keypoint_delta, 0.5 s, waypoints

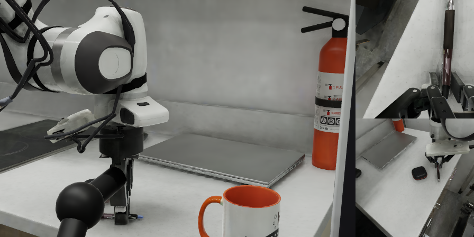R -97 336 716, -2 100 -1, 2 1 100, 19. Camera 350, 0 23 97, 100 0 0

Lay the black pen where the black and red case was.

R501503502505500523505499485
